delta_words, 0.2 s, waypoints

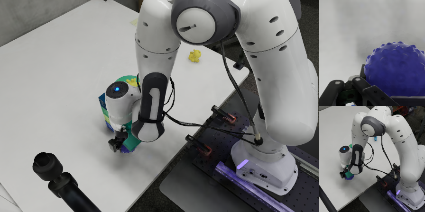R -133 898 491, -1 100 1, -68 0 -73, 76. Camera 955, 0 79 61, 100 0 0

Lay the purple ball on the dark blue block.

R right 2 up 97 away 14 cw 1 tipright 1 close 40
